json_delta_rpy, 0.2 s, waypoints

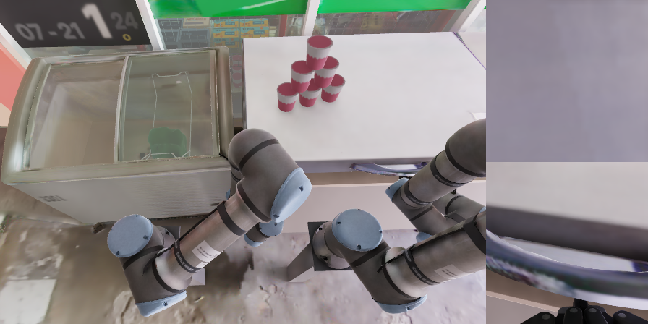R 224 -579 43, 74 18 -65, 23 -97 0, 1. L 322 -160 -29, 89 -24 -39, -26 -97 0, 87. Camera -180 -9 938, 48 1 -88, -2 -100 -2

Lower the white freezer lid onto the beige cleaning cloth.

{"right": {"position": {"x": 2.0, "y": 0.0, "z": 2.0}, "rotation": {"roll": -0.1, "pitch": -0.3, "yaw": 0.2}, "grip": 0.00}, "left": {"position": {"x": -24.9, "y": 5.5, "z": 10.0}, "rotation": {"roll": -0.2, "pitch": -0.5, "yaw": 0.0}}}
